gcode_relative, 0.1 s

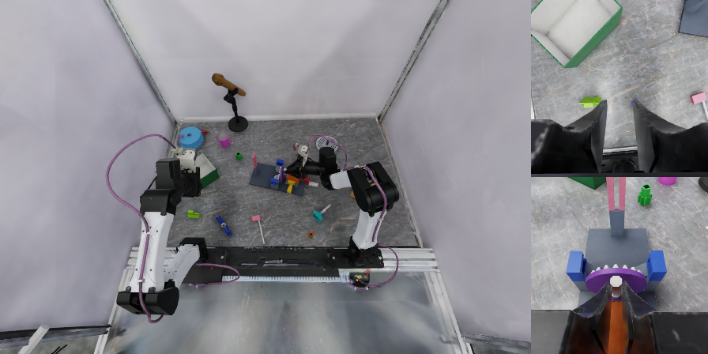R 360 -45 100, 25 95 -18, 97 -26 -1, 11. L 215 294 237, 70 -6 -71, -10 -100 -1, 27. Camera -173 0 971, 50 5 -87, 1 -100 -5

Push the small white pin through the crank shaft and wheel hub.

T1 G91 G1 X0.1 Y0.6 Z-2.9 A0.0 B0.0 C0.0 S0.0
T2 G91 G1 X0.0 Y0.0 Z0.0 A0.0 B0.0 C0.0 S27.7
